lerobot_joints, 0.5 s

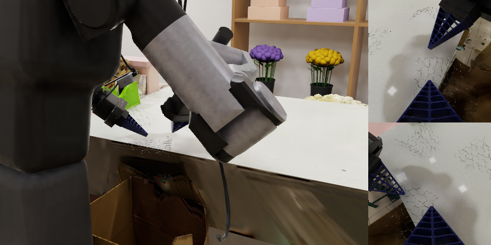R joints -24 -39 23 -119 -62 69 -108, 354 -36 44, 25 69 -68, 90 -43 -10, 0. L joints -6 48 -35 -134 33 44 88, 313 29 32, 48 -67 -57, -81 -59 1, 0. Camera -507 -697 400, 77 56 -30, 59 -81 0
{"right_j1.pos": -23.8, "right_j2.pos": -39.5, "right_j3.pos": 22.8, "right_j4.pos": -119.5, "right_j5.pos": -62.2, "right_j6.pos": 69.3, "right_j7.pos": -107.7, "right_grip.pos": 0, "left_j1.pos": -6.3, "left_j2.pos": 47.8, "left_j3.pos": -34.7, "left_j4.pos": -133.5, "left_j5.pos": 33.1, "left_j6.pos": 43.6, "left_j7.pos": 87.8, "left_grip.pos": 0}

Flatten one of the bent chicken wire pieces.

{"right_j1.pos": -25.3, "right_j2.pos": -41.2, "right_j3.pos": 25.1, "right_j4.pos": -120.9, "right_j5.pos": -63.6, "right_j6.pos": 69.1, "right_j7.pos": -117.6, "right_grip.pos": 0, "left_j1.pos": -12.8, "left_j2.pos": 51.7, "left_j3.pos": -37.2, "left_j4.pos": -129.6, "left_j5.pos": 43.1, "left_j6.pos": 41.0, "left_j7.pos": 92.9, "left_grip.pos": 0}
